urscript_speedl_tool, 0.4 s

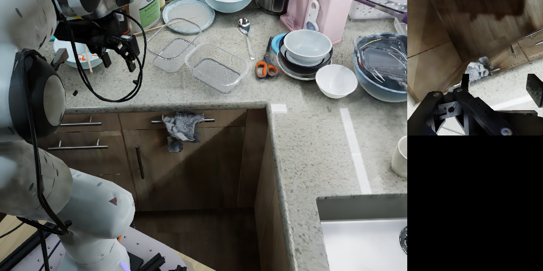R -211 872 860, 18 98 -11, -89 21 40, 70. Camera 1137, 0 81 59, 100 0 0

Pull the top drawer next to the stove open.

speedl(in_tool([0.030, 0.074, 0.084, 0.15, -0.14, -0.29]), a=5)
rq_move(68)
